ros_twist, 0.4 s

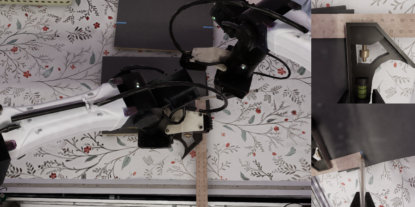R 266 -129 83, -25 24 -94, 89 -31 -32, 7. L 186 -7 51, -1 -21 -98, -100 2 0, 26. Camera -7 -1 875, 30 1 -95, 1 -100 -1

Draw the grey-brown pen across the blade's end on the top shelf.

right_twist: {linear: {x: 0.000, y: 0.002, z: 0.000}, angular: {x: 0.01, y: 0.00, z: -0.01}}
right_gripper: {position: 0.000}
left_twist: {linear: {x: 0.000, y: 0.000, z: 0.000}, angular: {x: 0.00, y: -0.01, z: 0.00}}
left_gripper: {position: 0.000}
